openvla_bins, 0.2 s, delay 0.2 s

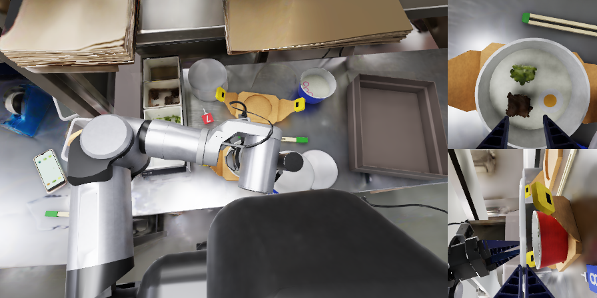R 255 135 657, -57 -77 30, 3 34 94, 4. L 67 33 684, -1 2 100, 99 -14 1, 35. Camera 819, 0 -30 -95

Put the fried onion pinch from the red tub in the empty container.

129 128 129 127 129 128 0 129 129 128 129 127 129 85
